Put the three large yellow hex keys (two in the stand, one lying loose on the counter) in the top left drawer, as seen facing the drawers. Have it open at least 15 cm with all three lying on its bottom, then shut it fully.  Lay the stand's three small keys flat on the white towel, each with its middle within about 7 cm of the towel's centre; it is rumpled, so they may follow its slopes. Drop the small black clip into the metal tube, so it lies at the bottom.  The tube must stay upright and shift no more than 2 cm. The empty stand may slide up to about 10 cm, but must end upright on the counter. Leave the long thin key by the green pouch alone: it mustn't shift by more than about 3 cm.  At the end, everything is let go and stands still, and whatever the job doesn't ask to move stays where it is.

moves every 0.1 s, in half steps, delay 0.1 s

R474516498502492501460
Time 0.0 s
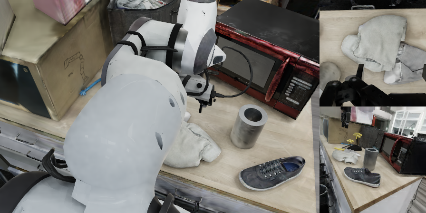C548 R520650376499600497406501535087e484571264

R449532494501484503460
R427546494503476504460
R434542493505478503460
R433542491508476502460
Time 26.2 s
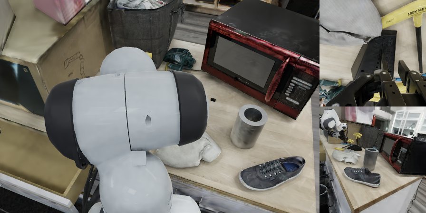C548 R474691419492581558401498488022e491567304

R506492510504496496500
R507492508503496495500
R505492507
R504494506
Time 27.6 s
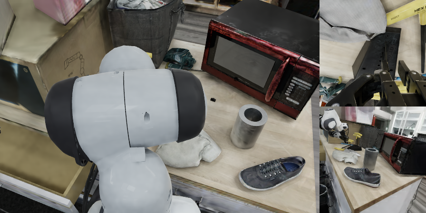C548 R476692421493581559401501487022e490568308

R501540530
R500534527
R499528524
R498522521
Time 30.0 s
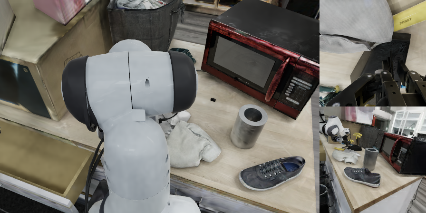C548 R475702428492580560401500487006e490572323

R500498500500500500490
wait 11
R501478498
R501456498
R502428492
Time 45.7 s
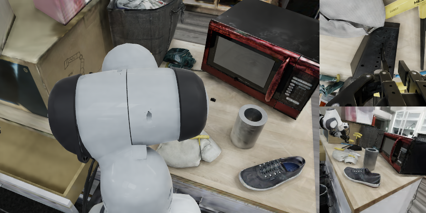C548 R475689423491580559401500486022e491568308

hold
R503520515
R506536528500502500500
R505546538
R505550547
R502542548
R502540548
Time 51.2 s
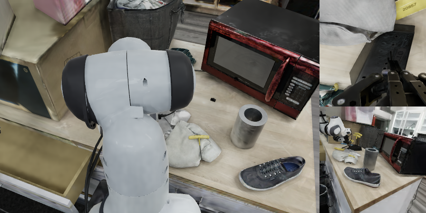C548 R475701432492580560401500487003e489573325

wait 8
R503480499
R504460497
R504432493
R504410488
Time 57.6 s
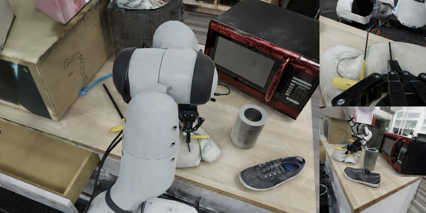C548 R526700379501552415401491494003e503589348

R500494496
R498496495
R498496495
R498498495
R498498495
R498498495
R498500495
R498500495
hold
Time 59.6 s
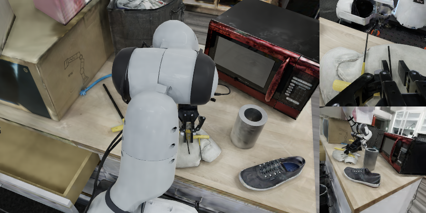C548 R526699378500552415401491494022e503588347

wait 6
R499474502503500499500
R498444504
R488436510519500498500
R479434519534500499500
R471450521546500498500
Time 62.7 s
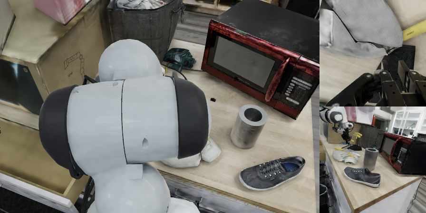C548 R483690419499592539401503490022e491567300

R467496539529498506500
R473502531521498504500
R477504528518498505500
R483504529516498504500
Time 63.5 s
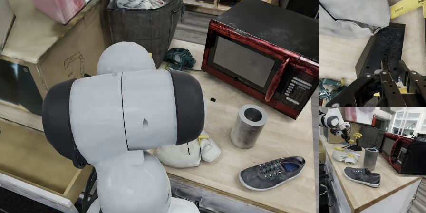C548 R476689425494583556401501488022e490567306

R489506526512498504500
R492506521508498502500
R495506515
R498504513
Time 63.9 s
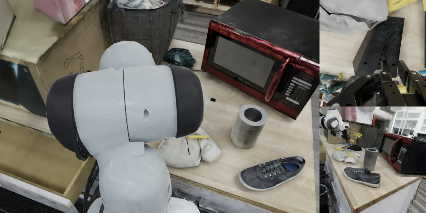C548 R475689426493580559401500488022e490568308

R498504513
R499502511
R499504511
R499504511
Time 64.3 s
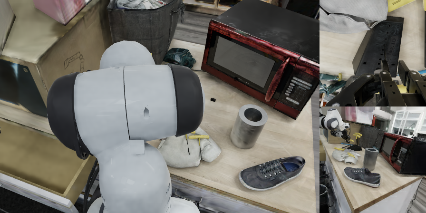C548 R475689426493580559401500488022e490568309

R499502511
R499500511
R500498509
R501498507
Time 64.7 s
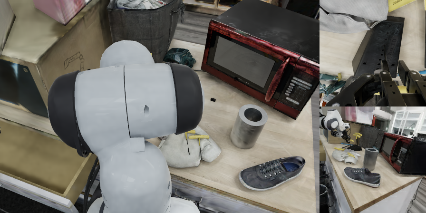C548 R475690427493580559401500487022e490568310

hold
hold
hold
hold
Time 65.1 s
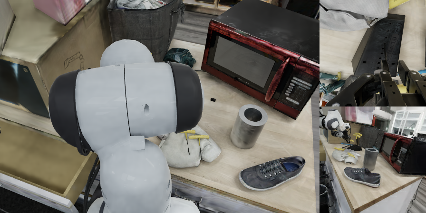C548 R475690428493580560401500487022e490569312

hold
R503520513
R502536523
R501546534
R497548537
R498538530
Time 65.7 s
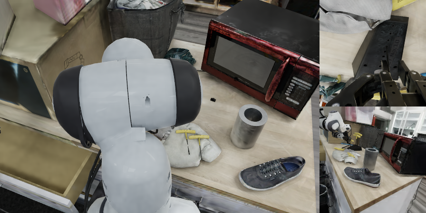C548 R475694430493580559401500487022e490570316

R499530529
R499522524
R500518522
R499516520
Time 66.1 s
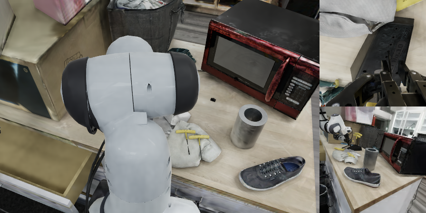C548 R475698433493581559401500487022e490572323

R500516518
R501516516
R499516515
R500510513
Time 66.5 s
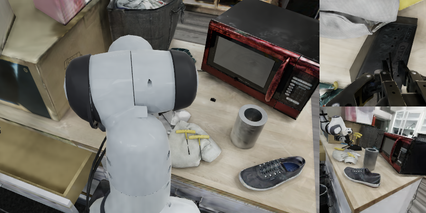C548 R475701435492581559401500487022e490574326

R500506509
R501500507
R501498503
hold
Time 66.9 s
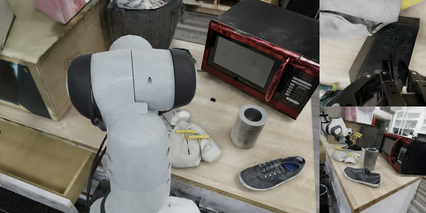C548 R475702436492581559401500487022e490574328

hold
hold
hold
hold
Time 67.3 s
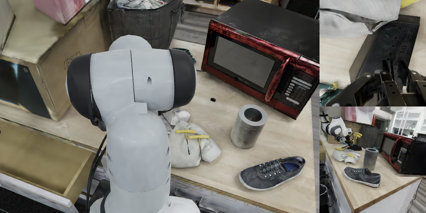C548 R475701437493580559401500487022e490574328

hold
R501502498500500500478
R501500498500500500478
R500500500500500500481
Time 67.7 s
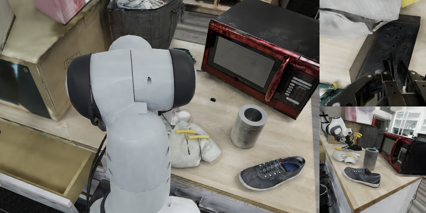C548 R475702437493580559401500487009e490574328

R500500500500500500491
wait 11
R501478498
R502456496
R500426491
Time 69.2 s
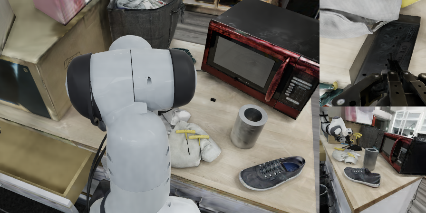C548 R475701437493580560401500487003e490574326

R499400484
R481392470487510504497
R464394460473520509497
R463412445460524509497
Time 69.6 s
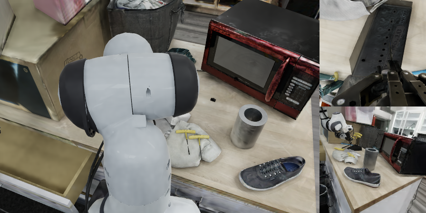C548 R471690436491582556401497489003e490570316

R478426442453526505497
R507448434448518501497
R524464427445510501497
R540478422445502501497
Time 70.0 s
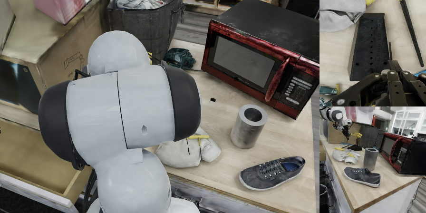C548 R470681425494595531400493500003e489567304

R551484421445496501497
R561488419445490501497
R566490419448488501497
R551488443462490501497
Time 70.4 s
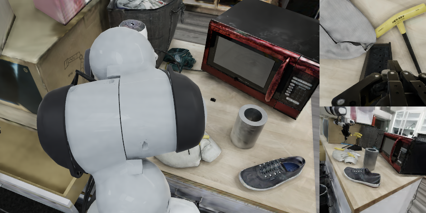C548 R477681415493599507400493498003e490567301

R553492444462490501497
R556496439458488499497
R549498453464492500497
R558500451463490497497
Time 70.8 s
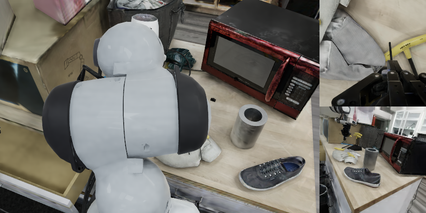C548 R483681406491599489401490493003e492567303

R568502445457488496497
R559500454464490495497
R566502453461490494497
R570504446457488492497
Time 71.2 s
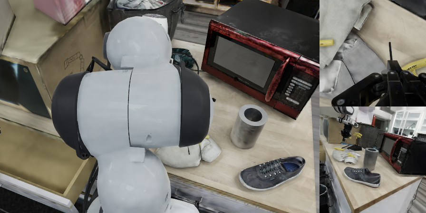C548 R490682398492595471401488490003e493568308

R561502455463490493497
R566504453462490492497
R573506445456490489497
R563502456462492490497
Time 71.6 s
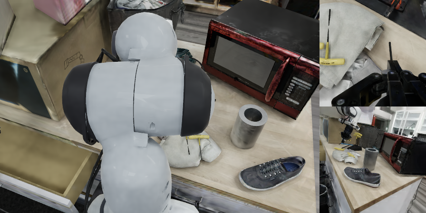C548 R497684389496588453402488486003e494569314

R566506453461492489497
R572508447457490487497
R565504457463492488497
R568508454462490487497
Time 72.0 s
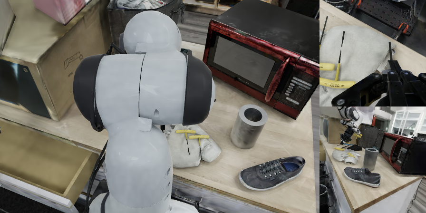C548 R505687381502577436402488483003e496572322

R574508448457490487497
R562502457463492488497
R560512461466492487497
R556514465468492488497
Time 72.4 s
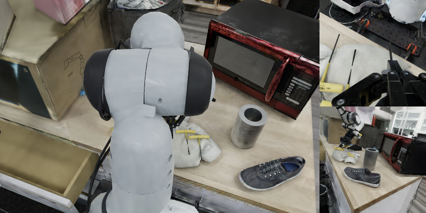C548 R511690374507566426403488480003e497575328

R555514467470492489497
R547510474476494490497
R539510486482496491497
R530508495488498492497
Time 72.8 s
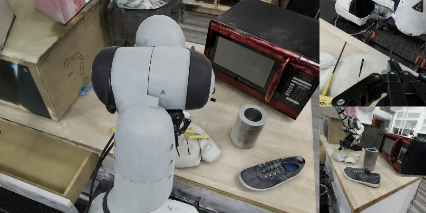C548 R515695370511557419403488478003e498578334

R525506499493500492497
R524504501495500493497
R524504501497500492497
R523506503497500492497
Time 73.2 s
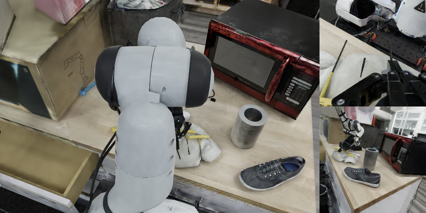C548 R515697369511555417403487478003e498580337

R523508503499500493497
R523508503499500493497
R525504504499500493497
R522500505500500491497
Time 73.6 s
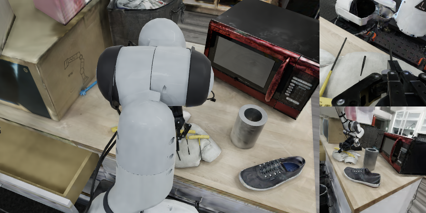C548 R516699369511555417403487478004e499581338

R524496505500500491497
R522496505500500491497
R522496505500500491497
R522496505500500491497
R518496505499500493497
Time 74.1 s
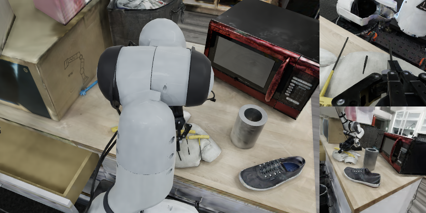C548 R517699369512555417403488478004e499581339

R511496501
R504496500
R498496499
R496496498
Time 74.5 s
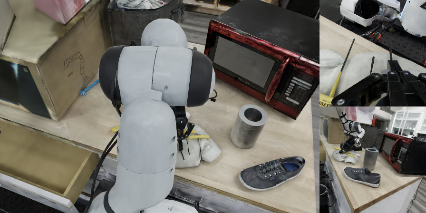C548 R519699370513554417403490478004e499581339

R496496498
R497496496
R499496497
hold
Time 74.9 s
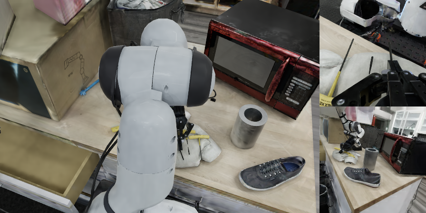C548 R518699369514554417403490478004e499581339

hold
hold
hold
R500500500502500501532
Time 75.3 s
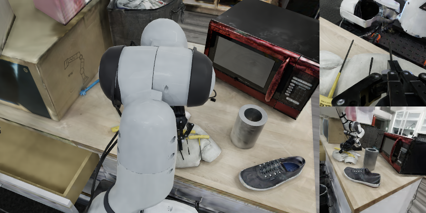C548 R519699369513554417403490478004e499581339

R500500500502500501532
R500500500502500501530
R500500500502500501520
R499500502502500501511
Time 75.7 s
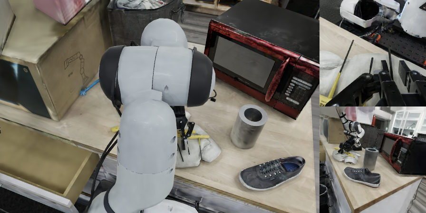C548 R519699369513554417403490478033e499581339

hold
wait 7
R500470500
R499440502503502499500
R507432513517508497500
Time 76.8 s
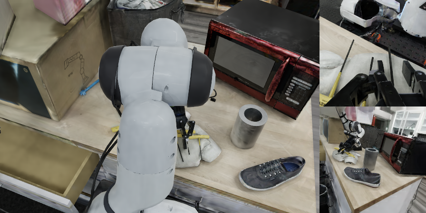C548 R519697370513555417403491478035e499580337

R512432524530514493500
R518452531540518491500
R520474535546522490500
R525496539547524488500
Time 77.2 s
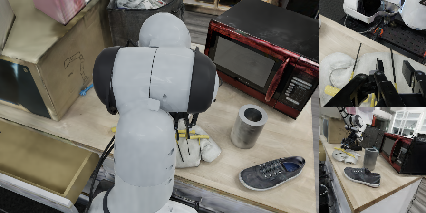C548 R522688377511568428402498483035e499575329

R527508545547526488500
R531514554547526488500
R534516562546526490500
R525512544533522492500
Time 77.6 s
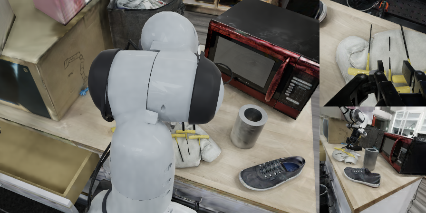C548 R528689388509584446400507494035e500572323

R526512547530520493500
R526514556531520491500
R524514550529518492500
R527514554530520493500
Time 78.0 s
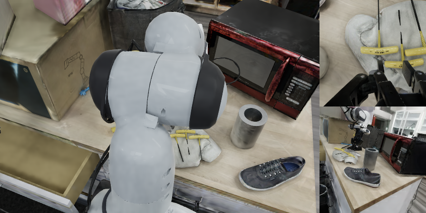C548 R533690397509591460401512504035e501572321

R532514561532520494500
R529512557530520495500
R532514561530520495500
R534518566530520495500
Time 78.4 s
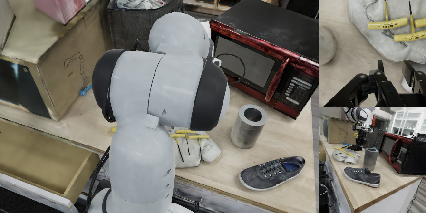C548 R539690408510596475402514514035e502572321

R533520564529518497500
R535524567529520497500
R540528572530520497500
R537530568528518498500
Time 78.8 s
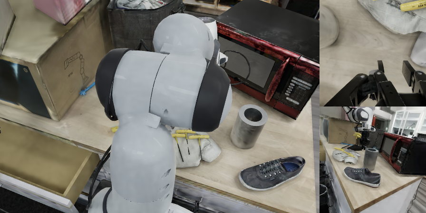C548 R545690419512599492404514524035e503572322

R540532572529518501500
R541530574529518504500
R540530572528516503500
R532526552519512503500
